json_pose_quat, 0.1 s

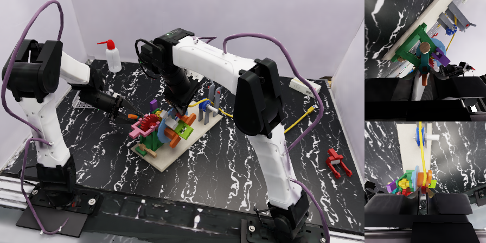R 269 14 169, 43 -21 -88, -50 -86 -4, 13. L 275 166 102, 9 -88 -46, 62 -31 72, 28. Camera -351 -97 716, 71 13 -69, 18 -98 0
{"right": {"position": [0.269, 0.014, 0.169], "rotation": [0.048, 0.934, -0.256, 0.245], "gripper": 0.013}, "left": {"position": [0.275, 0.166, 0.102], "rotation": [0.502, 0.799, 0.302, -0.135], "gripper": 0.028}}

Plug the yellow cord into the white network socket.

{"right": {"position": [0.260, 0.020, 0.165], "rotation": [0.046, 0.929, -0.261, 0.257], "gripper": 0.000}, "left": {"position": [0.279, 0.166, 0.101], "rotation": [0.499, 0.810, 0.286, -0.111], "gripper": 0.000}}
